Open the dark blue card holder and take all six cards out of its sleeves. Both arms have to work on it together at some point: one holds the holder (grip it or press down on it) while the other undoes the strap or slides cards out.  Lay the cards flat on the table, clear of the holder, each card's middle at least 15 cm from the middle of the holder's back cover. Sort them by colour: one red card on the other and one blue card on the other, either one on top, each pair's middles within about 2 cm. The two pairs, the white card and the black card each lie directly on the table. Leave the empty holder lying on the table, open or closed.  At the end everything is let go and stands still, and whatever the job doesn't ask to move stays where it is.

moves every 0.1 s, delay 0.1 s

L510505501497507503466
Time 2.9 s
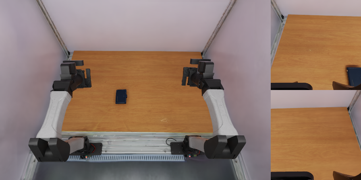C560 R577681371500566575600499501073 L423685367496573568600499507074

L520509502495513505466
L527514503492519508481
L528521504489521509500
L528524504488522510500
L528523503489522510500
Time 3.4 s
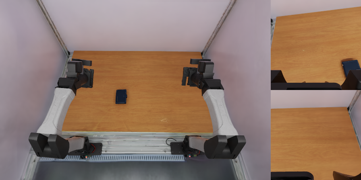C560 R577681371500566575600499501073 L430687368502577564599506489040

L529521503489523510500
L529521503490523509500
L530522504490523509500
L530523502489524509500
L530523502489524510500
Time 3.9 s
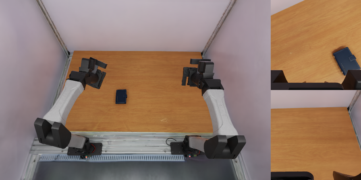C560 R577681371500566575600499501073 L442692369509584553591515461039

L529522502489524509500
L529523502489524509500
L529523502489524509500
L529524502490524509500
L529524502490524509500
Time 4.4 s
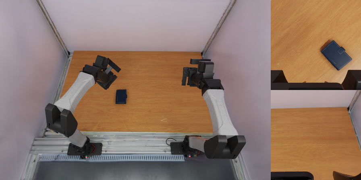C560 R577681371500566575600499501073 L453698371512591539573518434039

L528524502489523509500
L528525502489523509500
L528526502489524509500
L528527501489524509500
L528527501489524509500
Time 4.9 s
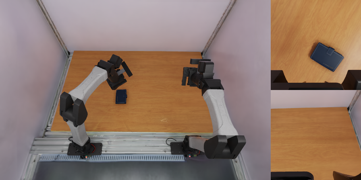C560 R577681371500566575600499501073 L464704372510597524550516415039

L528528501490524509500
L519522501492517506500
L516522500492516506500
L514521499492515506500
L515523500492515506500
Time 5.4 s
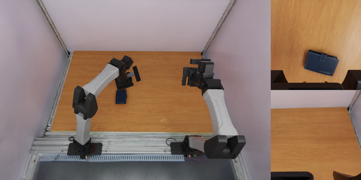C560 R577681371500566575600500501073 L472709374506599513527511404039

L511522498493512505500
L508521497494510505500
L505520497494509504500
L506520497494509504500
L506522497493509505500
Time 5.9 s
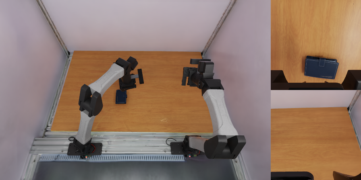C560 R577681371500566575600500501073 L476712375504600509514508401039

L506522496493508505500
L506522496493508505500
L504519496494507505500
L502517496495505504500
L501515496495504503500
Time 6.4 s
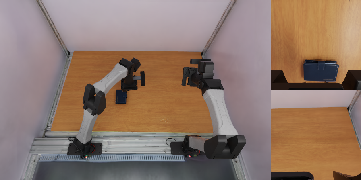C560 R577681371500566575600500501073 L478715375501600505506505400039

L500514496496503503500
L500514496496502503500
L500514496496502503500
L499513496496501503500
L499508497497501502500
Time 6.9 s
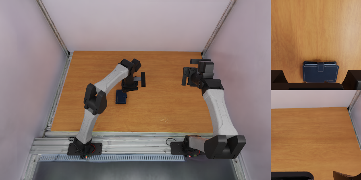C560 R577681371500566575600500501073 L478717375499600503504503400039

L499503499
hold
hold
hold
L510503498500500503500
L520507496500500507500
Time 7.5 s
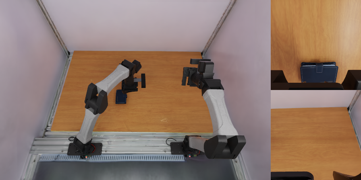C560 R577681371500566575600500501073 L478719374498600501503501400039

L525516495501500510500
L524523495501498512500
L510517498501496509500
L501517502503495508500
L496514503503495508500
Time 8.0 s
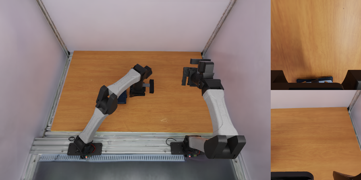C560 R577681371500566575600500501073 L488725371488599498498498400039

L495516504503496508500
L496515503502496507500
L496513502502497505500
L497509502503497503500
L496508502503497502500
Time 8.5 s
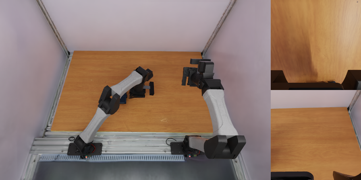C560 R577681371500566575600500501073 L487730372481598499500499400039

L493511499501497504500
L492510497500497504500
L493510498501497503500
L493511497500498503500
L493507497500498503500
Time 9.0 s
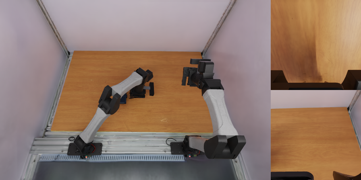C560 R577681371500566575600500501073 L487734372480598501500501400039

L494503498500498502500
L495503498501498502500
L495502498501498502500
L494502498500498502500
L495500498501498502500
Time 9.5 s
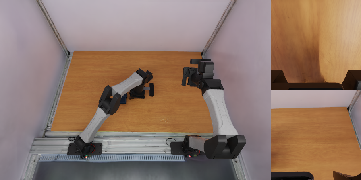C560 R577681371500566575600500501073 L487735372480598500500500400039

L496499499501498502500
L496499499
L496499499
L497499499
L498499498
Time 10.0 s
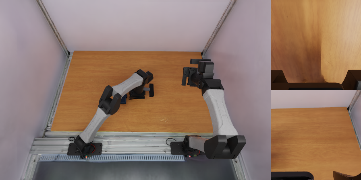C560 R577681371500566575600500501073 L487735372478597502501502400039

L498499498
L499499499
hold
L497499499499499501500
L494499500500499503500
L493499500
L492499502
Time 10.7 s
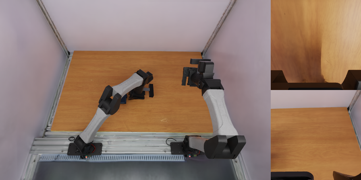C560 R577681371500566575600500501073 L486735371476597501502501400039

L490499502
L489499503
L489499503
L488498504
L489499505
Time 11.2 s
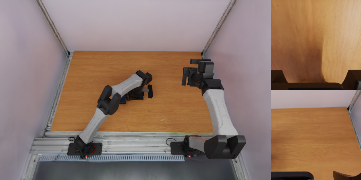C560 R577681371500566575600500501073 L484735370475597501502501400039

L492498506
L494498506
L494499507
L495498507
L494498506
L495499506
L497499505
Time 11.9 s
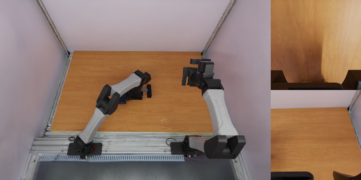C560 R577681371500566575600500501073 L482735370475597500503501400039

L498498505
L498499504
L500499503500501500493
L503499500500501500493
L504499499500501500487
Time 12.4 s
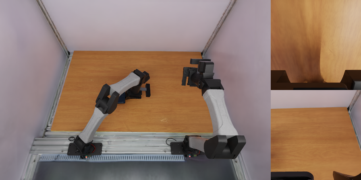C560 R577681371500566575600500501073 L480735372474597500503501400032

L505499499500501499487
L505499500501501499487
L504499500500501499489
L503499500500500500493
L503499500500500499490
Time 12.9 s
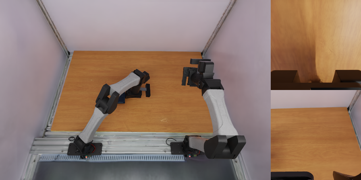C560 R577681371500566575600500501073 L480735372474597501502501400017

L503500500500500499494
L502501499500500500494
L502501499500500500494
L502501499
hold
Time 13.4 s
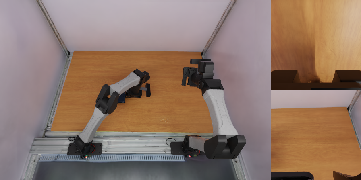C560 R577681371500566575600500501073 L480735372475597501502502400017

hold
hold
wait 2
R491504498497498503460 L501490499500499492490
R481508497494496507460 L502478498500499484490
R473512496492495510460 L501469495500499477490
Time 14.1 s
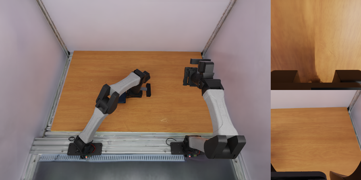C560 R577681371499567574600500501047 L481735372477597502502502400017

R467515497490494512464 L502461492499500472490
R465518496489493513485 L501463490499500472490
R465518496489493513500 L500469488499501473490
R465517495489493513500 L501477484498501473490
R464517495488493513500 L501480482498502473490
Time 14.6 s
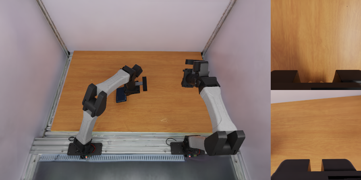C560 R567685369486573567599513507000 L483725371510599505505504400017

R464517495488493513500 L502480481498502473490
R464517494488493513500 L502478481498501472490
R464516494488493513500 L503479480499501472490
R464517493488493514500 L503480479499501472490
R465517493488493514500 L503482478498502472490
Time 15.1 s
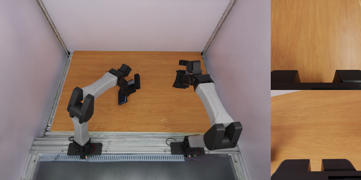C560 R555691368470577557595528512000 L485721367543590506507503400017

R465517492488493514500 L503483477497502472490
R465519493487493513500 L503485478497501472490
R464520492487493513500 L503485477497501471490
R465521492487493513500 L502486476496501471490
R465521491487493513500 L501487476495501472490
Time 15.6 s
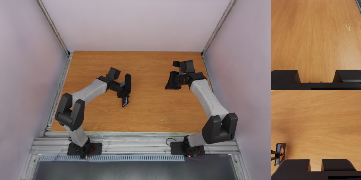C560 R543695367455577545589544515000 L488717364571569509508504400017

R466523489486493513500 L501492477495501472490
R466525488485493513500 L500496477494502472490
R467527486484493512500 L498501476492502473490
R468529484483493512500 L497504475490503474490
R468530483483493512500 L496507475488503474490
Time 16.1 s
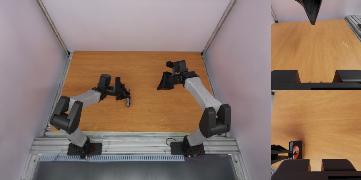C560 R531699367440572534580558517000 L491715364592537513510510401017

R469530483483493512500 L495515475484504476490
R470530482483492512500 L484525472477504487490
R470530481482492511500 L475528471473504498490
R471531481482493511500 L471519479483503502490
R471530481482493511500 L472518478489504502490
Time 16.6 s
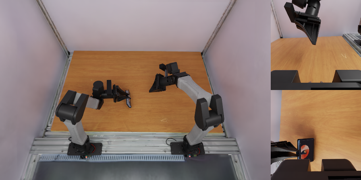C560 R520705366427566521569571516000 L489716363598514513512503401017

R472530481482493511500 L475520478494504501490
R473530480482493511500 L475525480495503501490
R475529480482493510500 L477529480495502502490
R479527479482493509500 L480531481494501502490
R483525481484494507500 L485532482493501503490
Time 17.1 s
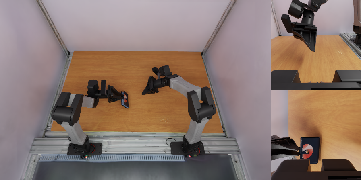C560 R509712365418556507557582512000 L480717362598515509509504400017

R489519484487496505500 L490530482492500503490
R491517486490497503500 L492530483492499503490
R491516487492498502500 L494530483491498503490
R491519487492498500500 L494531483490498504490
R492522485491498499500 L494531483489498504490
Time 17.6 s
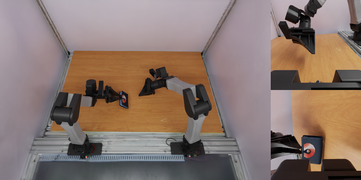C560 R504714364414551502551586510000 L477718362599514508507506400017

R493524486491498499500 L494531483489497504490
R494523487491499499500 L495532483489497504490
R496522486491499499500 L495532483488497504490
R498520486492499499500 L496531483488497504490
R500520486492499498500 L497531483488497504490
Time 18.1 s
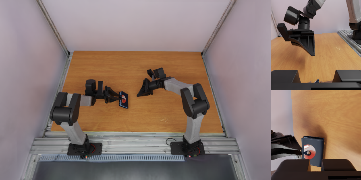C560 R501716364413550501550586509000 L476719362599515507506508400017

R500520485492499498500 L497530483488497504490
R501520486492498498500 L497530483487497504490
R501520486492498498500 L497530483487497504490
R501516488493499498500 L498530483487497504490
R501509491495499499500 L498530484487496504490
